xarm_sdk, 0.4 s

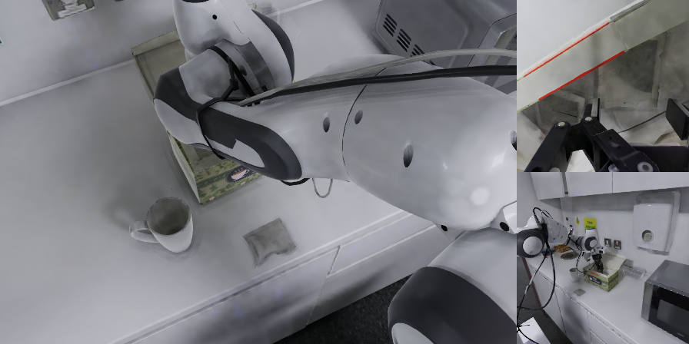R 661 78 90, 9 -10 -99, 42 91 -5, 70. Camera 178 233 785, 46 -20 -86, -40 -92 0
arm.set_servo_cartesian([661.3, 78.0, 90.2, -177.0, 6.8, 155.5])
arm.set_gripper_position(670)

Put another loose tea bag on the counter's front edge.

arm.set_servo_cartesian([658.3, 76.7, 73.8, -176.9, 7.1, 155.2])
arm.set_gripper_position(675)
